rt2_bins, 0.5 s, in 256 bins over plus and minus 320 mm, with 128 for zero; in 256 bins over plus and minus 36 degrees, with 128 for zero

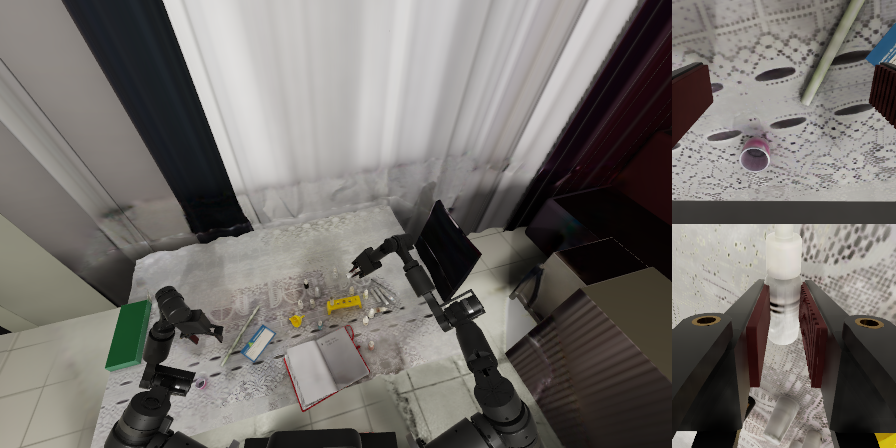R 695 -128 67, 26 36 -90, -81 -42 -40, 17. L 377 462 121, 0 -2 -100, 2 -100 2, 86. Camera -74 -48 1244, 68 0 -73, -4 -100 -3

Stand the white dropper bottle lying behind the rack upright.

0 128 126 129 109 78 178 223 128 128 128 128 128 128 0
